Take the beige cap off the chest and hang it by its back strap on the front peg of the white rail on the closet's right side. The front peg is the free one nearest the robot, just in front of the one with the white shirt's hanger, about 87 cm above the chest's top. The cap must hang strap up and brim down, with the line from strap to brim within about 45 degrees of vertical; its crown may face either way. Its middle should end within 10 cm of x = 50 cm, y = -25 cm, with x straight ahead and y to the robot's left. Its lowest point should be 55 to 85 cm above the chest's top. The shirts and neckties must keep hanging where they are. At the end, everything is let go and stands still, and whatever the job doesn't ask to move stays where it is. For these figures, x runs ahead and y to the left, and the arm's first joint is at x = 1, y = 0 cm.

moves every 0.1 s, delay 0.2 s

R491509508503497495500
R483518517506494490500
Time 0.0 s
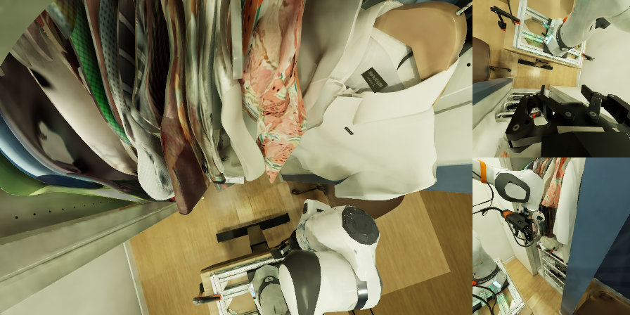C586 R541680194481592465416467457088e553590103

R481520518507493488500
R477524520508492485500
R476526521510491484500
R482521518508493486500
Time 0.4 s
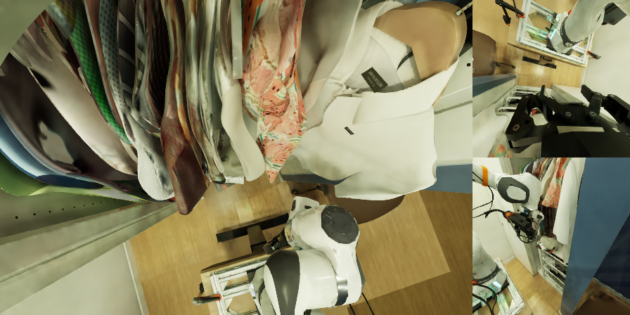C586 R534686199493595471417478449088e552589105

R480522518510492485500
R478523520512491484500
R475525522515490482500
R472526521515489481500
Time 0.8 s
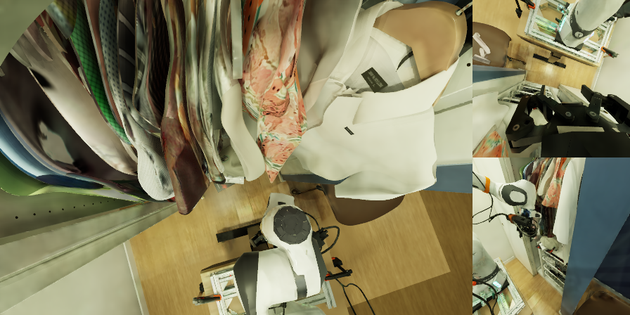C586 R528692204506598479420492441088e550587108

R473525520516489481500
R474524520516489481500
R475522519517489482500
R475521519517489483500
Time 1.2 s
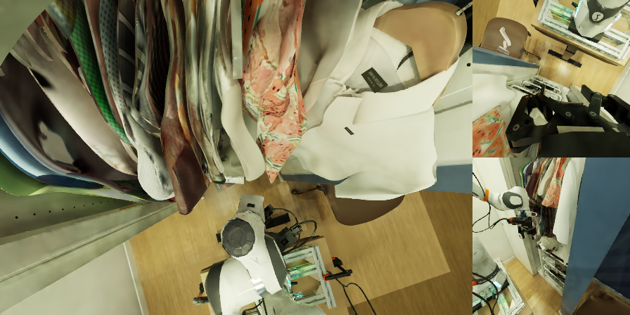C586 R519699210525597497428516432088e546586112

R474521518518489484500
R473521517518488485500
R471523515518487486500
R470524514518487487500
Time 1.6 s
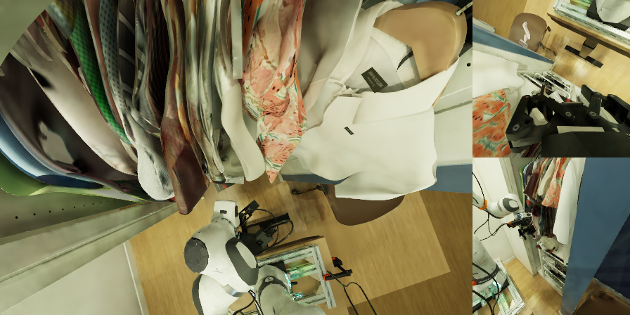C586 R510706215541589520444543429088e539584119

R471524513518486490500
R471525512518485491500
R473524511517483494500
R474524509517482495500
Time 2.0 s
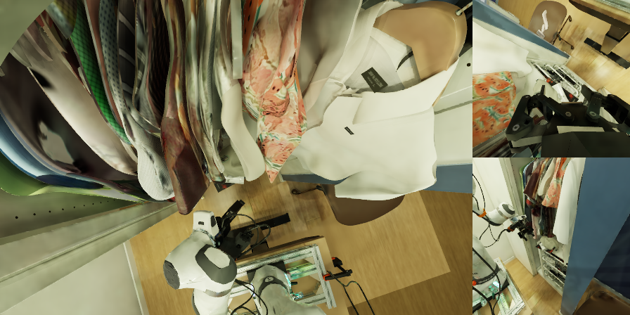C586 R502711218546579541459560431088e533583125

R476522509516482497500
R477520508515481499500
R478518508514481501500
R480515507512483502500
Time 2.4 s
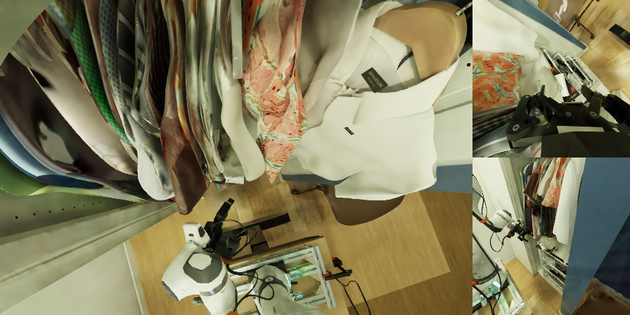C586 R494718221539566565478575437088e527583132

R483512505509486503500
R485509504507489503500
R488506504506491503500
R489504503506492503500
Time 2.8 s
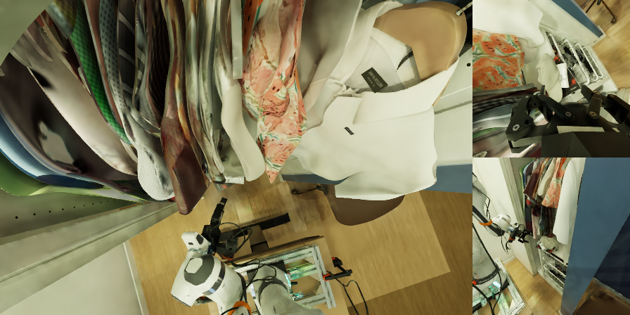C586 R488722222527561575486579441088e525583138

R491503503506492503500
R492502503506492502500
R493502503505493502500
R496501503504496501500
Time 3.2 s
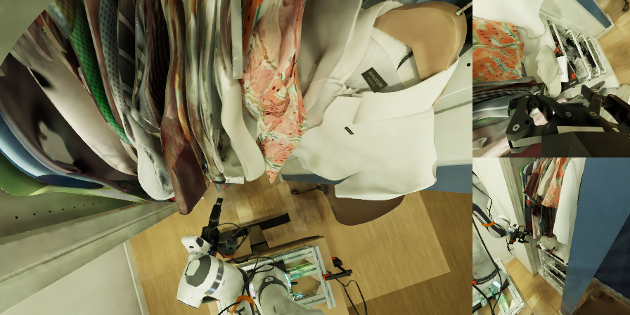C586 R485723222519559579488581443088e524584140

R498500503503498501500
R499499503503499501500
R500498503503499501500
R500498504
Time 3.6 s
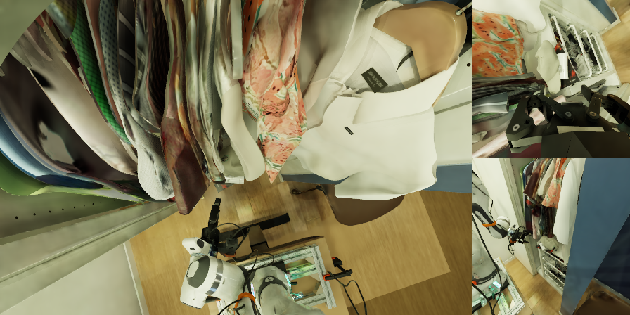C586 R484724222516558580490582443088e524584141

R501498503
R501499502
hold
hold
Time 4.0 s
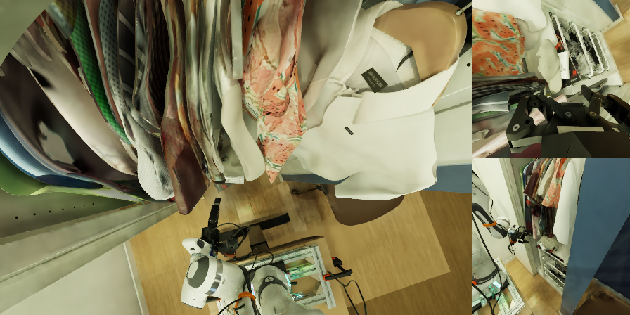C586 R484723223516556581490583445088e524584141

hold
hold
hold
R497511499506503497460
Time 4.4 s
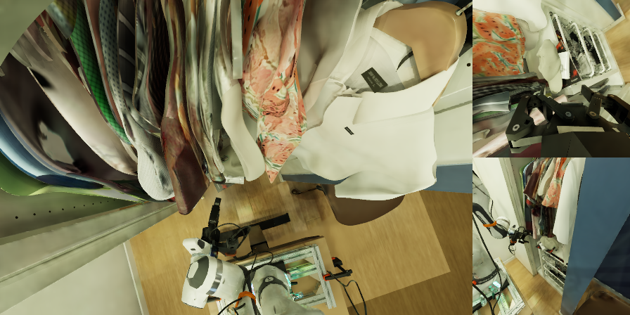C586 R484723223515556582489583445088e523584142

R494522498513506495460
R489536495517508494460
R482549492516509494460
R481559493516511493460
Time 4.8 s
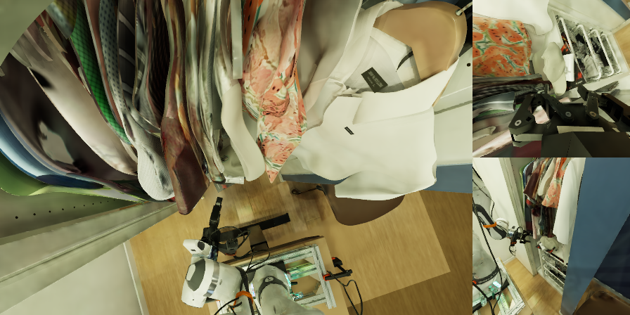C586 R485723224521542588491591459065e518588152

R484564495516512492460
R490566499517513490460
R495564501518514489465
R499559504519514488475
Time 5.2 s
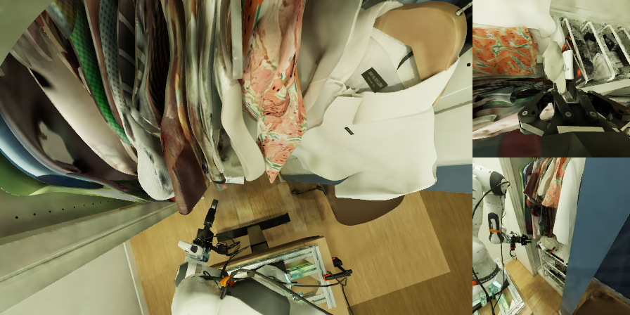C586 R480734222529524593491597478025e501607177

R502553505519514488485
R504539503515512490495
R508529505513511491500
R510520507511510492500
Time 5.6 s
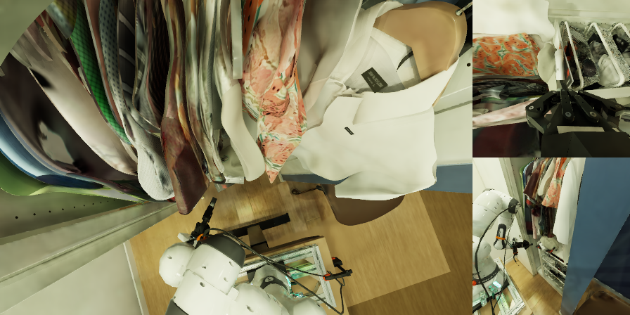C586 R478749224538505592497600496000e485633187

R510512507508509493500
R511506507506508495500
R512502506503506495500
R510498503502505496500
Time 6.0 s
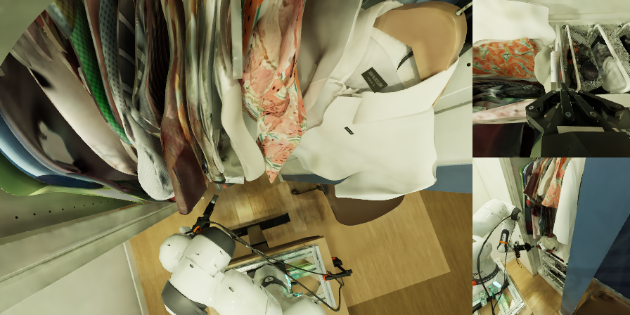C586 R479755227543496590500600504000e480645188

R511497503501504496500
R511497504501504496500
R511498505501504496500
R511498506501503496500
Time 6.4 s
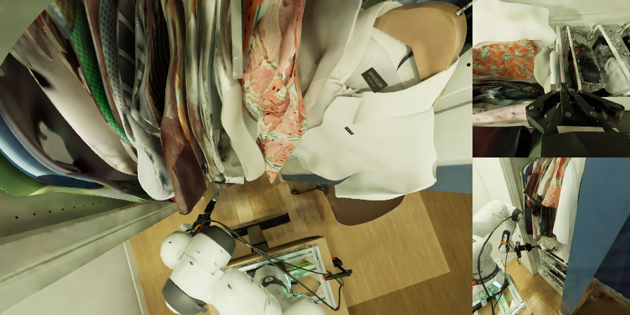C586 R481755228544495590500600506000e480647189

R512498507500503496500
R512498508500503497500
R510499507500503497500
R508499505499503497500
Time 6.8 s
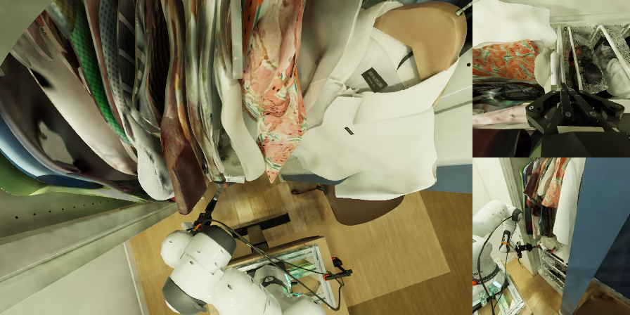C586 R482755230545494589501600507000e480647189

R507499504499502497500
R507499503499502497500
R507499503499502497500
R507499503499502497500
R506500503499502498500
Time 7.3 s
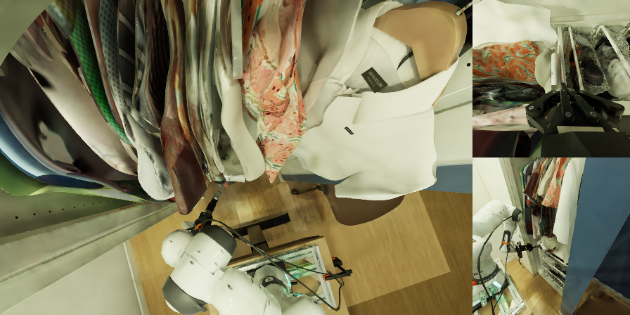C586 R483754230545493589501600507000e480647189

R504500501498502498500
hold
R499497498
R497497499
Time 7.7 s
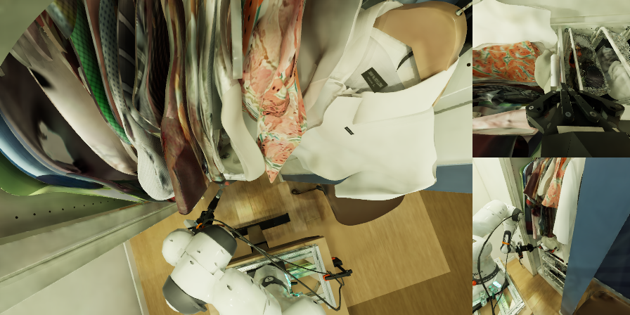C586 R485755231546493588503600507000e480646189

R497498499
hold
hold
hold
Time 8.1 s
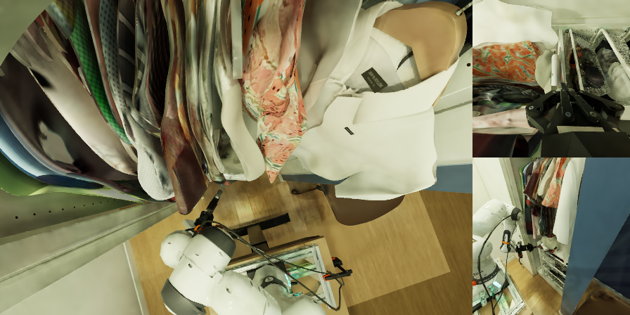C586 R484754231547493588503600506000e479646188

hold
hold
R497494495497495504514
R493486491494490507508
R491478492492484511513
